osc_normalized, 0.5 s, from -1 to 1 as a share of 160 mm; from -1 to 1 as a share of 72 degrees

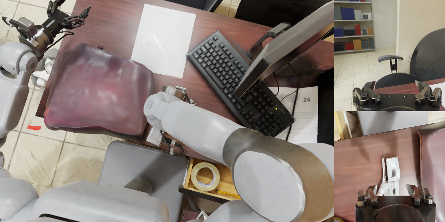R 344 -84 232, 13 -4 -99, 18 98 -2, 65. L 651 314 322, 91 -28 -30, -29 -96 1, 88. Camera 213 -100 1135, 16 4 -99, 23 -97 0

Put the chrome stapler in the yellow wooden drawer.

[0.022, -0.003, -0.158, -0.001, -0.001, 0.000, -0.50, 0.000, 0.000, 0.000, 0.000, 0.000, 0.000, -1.00]
